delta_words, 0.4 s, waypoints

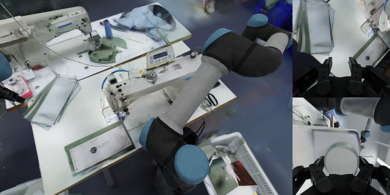R 332 632 645, -88 0 -47, 2 -100 -3, 71. L -477 519 323, 25 95 16, 94 -20 -28, 38. Camera 810, 0 85 53, 100 0 0

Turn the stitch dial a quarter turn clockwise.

R right 4 down 1 away 3 open 14 L right 0 close 1
